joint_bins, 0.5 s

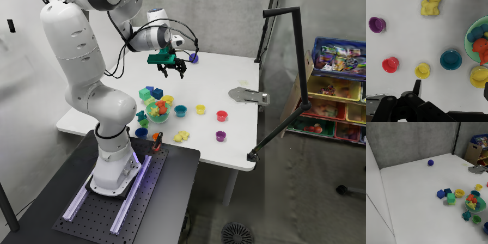R joints -12 -5 2 -146 -17 148 10, 468 -109 322, 11 -17 -98, 13 98 -16, 88. Camera -481 -406 940, 70 19 -69, 25 -97 -1

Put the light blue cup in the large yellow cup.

126 168 129 149 138 139 127 255
